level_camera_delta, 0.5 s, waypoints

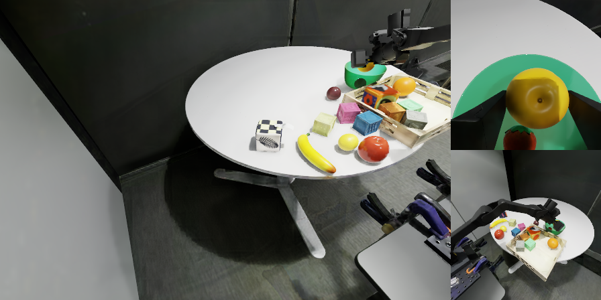R 536 428 873, 2 62 78, 100 0 -2, 55. Camera 527, -7 70 71, 99 10 0

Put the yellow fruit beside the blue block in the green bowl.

R499524502499500500515
